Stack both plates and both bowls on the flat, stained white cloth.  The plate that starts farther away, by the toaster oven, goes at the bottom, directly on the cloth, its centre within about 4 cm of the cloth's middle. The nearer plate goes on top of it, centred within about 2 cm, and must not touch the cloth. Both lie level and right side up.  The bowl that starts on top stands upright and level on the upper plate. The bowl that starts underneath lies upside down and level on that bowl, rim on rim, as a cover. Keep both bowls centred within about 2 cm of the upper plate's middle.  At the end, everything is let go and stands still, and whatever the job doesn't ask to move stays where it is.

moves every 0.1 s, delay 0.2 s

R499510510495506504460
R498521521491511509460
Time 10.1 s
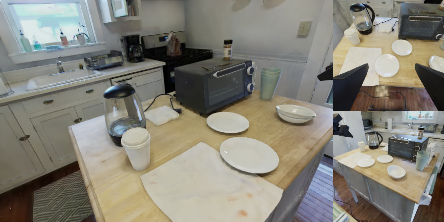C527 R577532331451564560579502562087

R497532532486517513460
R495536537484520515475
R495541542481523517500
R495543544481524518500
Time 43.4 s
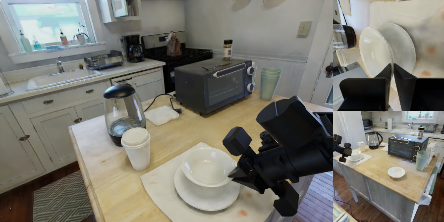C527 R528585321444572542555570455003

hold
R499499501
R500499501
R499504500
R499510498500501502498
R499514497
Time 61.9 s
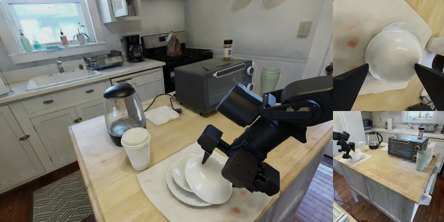C527 R529590327459588524424453545086

hold
hold
hold
R500501500499500498500
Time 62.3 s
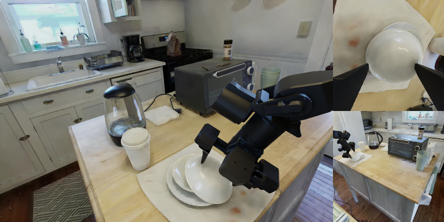C527 R528589327462590523423455546086

R500500500498500497500
R499499500497500496500
R498499501497500495500
R498498501497500494500
R499499501497500494500
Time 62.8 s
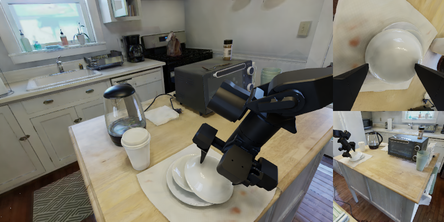C527 R528589327465591521421460547086

R499498501497500494500
R499499501496500494500
R498499500497500494500
R498499501497500494500
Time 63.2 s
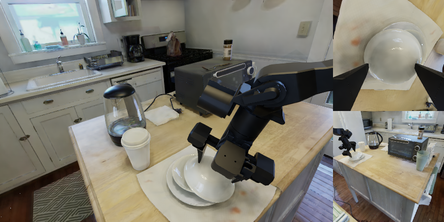C527 R527587328473595517419468549086

R499499501497500495500
R500500501497500496500
hold
hold
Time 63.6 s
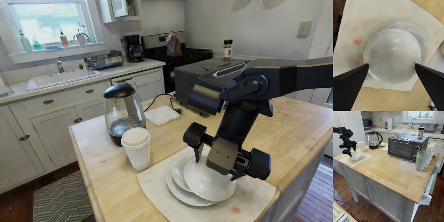C527 R526587328480597513416476550086

hold
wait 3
R499500500
R498499501
R498499501
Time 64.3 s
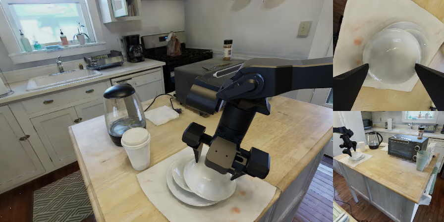C527 R526587328481597512416477550086

R497499501
R496498502501500501500
R497499501502500502500
R497500502
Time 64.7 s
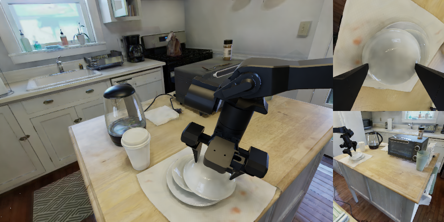C527 R526586329481597512416478550086

R496499502501500502500
R497499502
R497499501501500502500
R497499502
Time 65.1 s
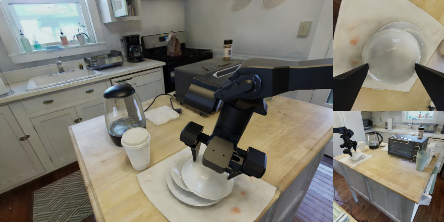C527 R525587329479597513417475550086

R497500501501500502500
R498498501
hold
hold
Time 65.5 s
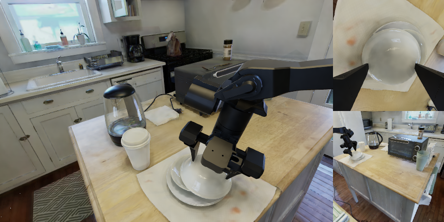C527 R524587330477596514417473549086

hold
R498498501
R497497502
R497497502
R497497502501500501500
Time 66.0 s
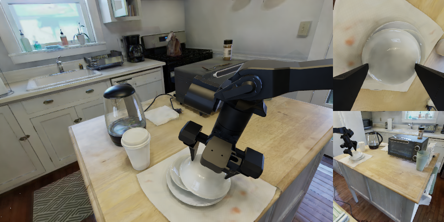C527 R523587330477596514417473549086

R496496502501500502500
R495495502501500503500
R494493503502500504500
R495494502502500503500
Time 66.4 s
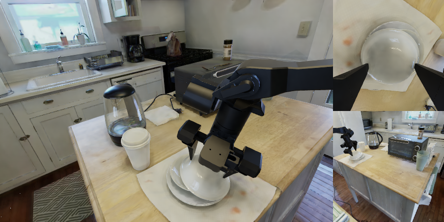C527 R522586331476596515418471549086

R495494503502500503500
R494494503502500503500
R494495502501500503500
R495495502501500503500
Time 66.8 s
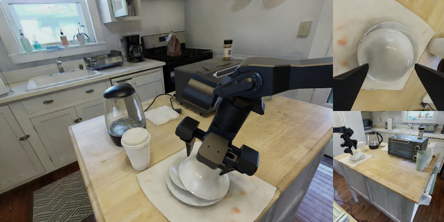C527 R520585332472594517419467548086

R495496503501501503500
R495497502
R495497502501500502500
R496498502502500502500
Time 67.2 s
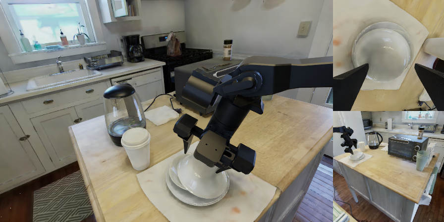C527 R518583333469593519420464548086

R498498502
R499498501
hold
hold
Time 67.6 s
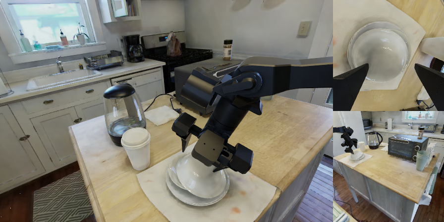C527 R517583334467592520421462548086

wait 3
R503497498
R507496495500500501500
R513497493502500504500
R517499491504499507500
R519500489505500509500
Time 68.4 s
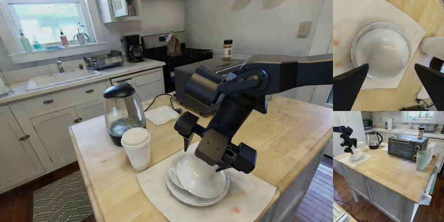C527 R520582332466592521422460547086

R520500489505500510500
R516504492504500509500
R511507494504500507500
R504512498502500503500
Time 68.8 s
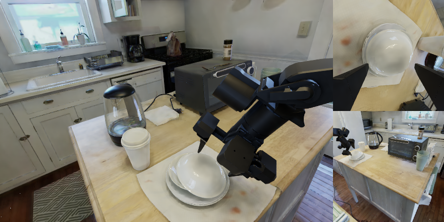C527 R527582328455585527427448544086

R500516500
R498515500
R498514501
R498510500
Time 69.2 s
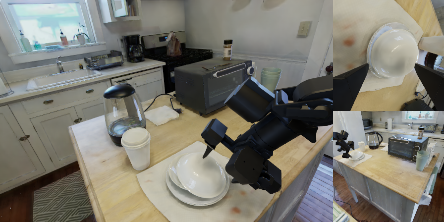C527 R528588328452583529429444543086

R499508500
R500503501
hold
hold
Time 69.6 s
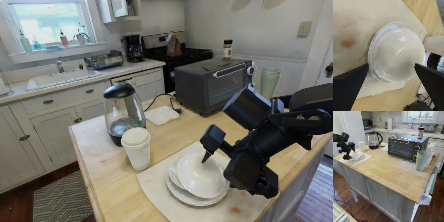C527 R528591328452583529429444543086

hold
R500502500
R499503500
R499503500
R499503500
hold
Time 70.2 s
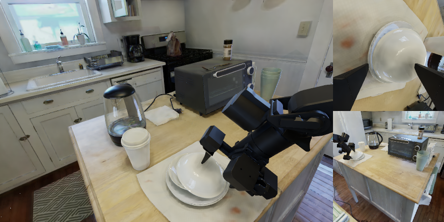C527 R528592328452583528429444543086

hold
R500501500
R500502500
hold
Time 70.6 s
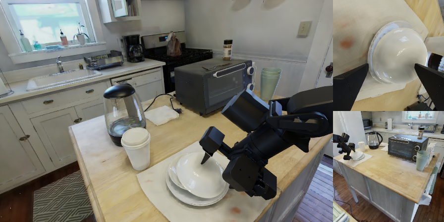C527 R528592328452583529429444543086

R499501501
hold
R500500500
R500500500
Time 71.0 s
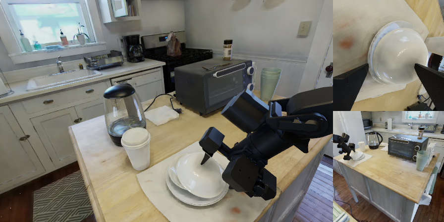C527 R527592328452583529429444543086

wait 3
R499500500
R498499501
R498499502
R498500501
R498500501
hold
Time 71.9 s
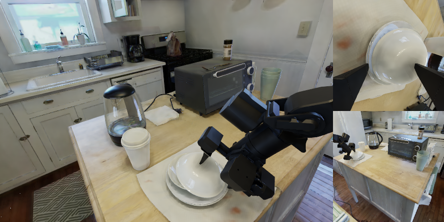C527 R527592329452583529429444543086

hold
hold
hold
R500499500
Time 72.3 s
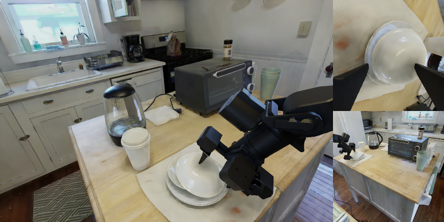C527 R526592329452583529429444543086

R499498500
R497497501499500499500
R495496502
R496497503
R497499502500500499500
R499501501
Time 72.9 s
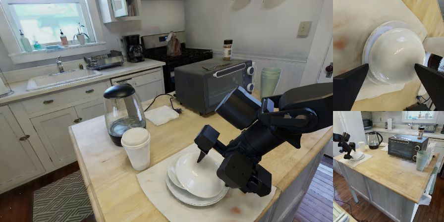C527 R525591329453584528428445543086

R499501500
R499500500499500498500
R500499501498500497500
R500499500498500495500
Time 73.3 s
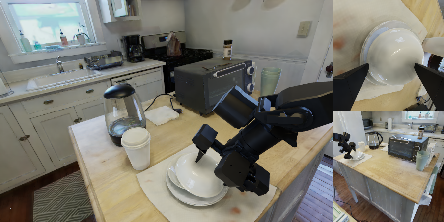C527 R524591330454584528428446544086

R500498500497500495500
R500499500497500495500
R499499500497500495500
R500500500498500497500
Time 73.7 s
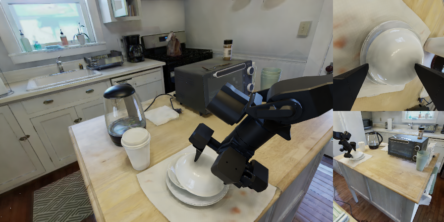C527 R524590330460588524424453545086

hold
hold
hold
hold
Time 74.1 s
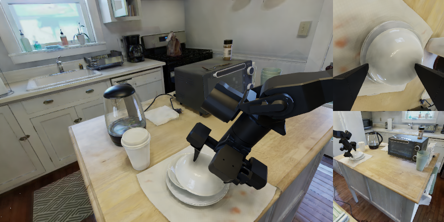C527 R524590330462589523423455546086

R500500500499500498500
R500499500498500497500
R499499500498500496500
R499499500498500495500
R499498500497500495500
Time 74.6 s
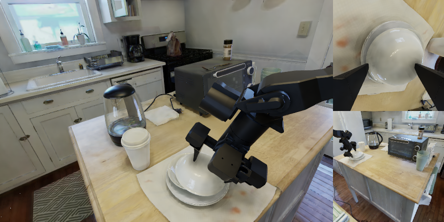C527 R524589330465591521422459547086

R500498501497500495500
R499498500497500495500
R499499500498499495500
R500499500499500497500
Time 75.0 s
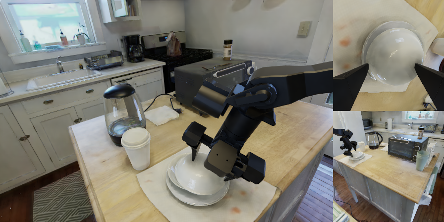C527 R523588330471594518419466548086

hold
hold
hold
R499501500
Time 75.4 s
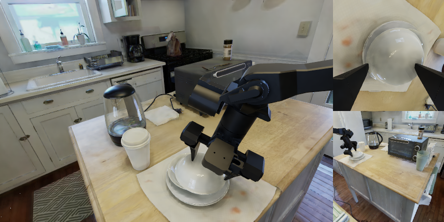C527 R523588330473595517419468549086

R498500501
R498500502
R497500502
R497499502
R497500502
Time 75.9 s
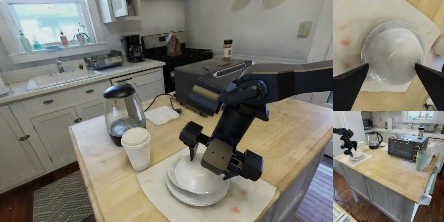C527 R523588331473595517419469549086

R497500502
R496500501
R498500501
hold
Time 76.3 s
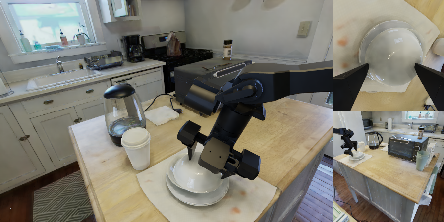C527 R522588331473595516419469549086

hold
hold
R499499500
R499498500
hold
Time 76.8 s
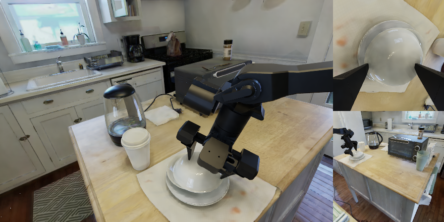C527 R521588331473595517419469549086

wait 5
R500500501
R499499501
R498499501
R498500502
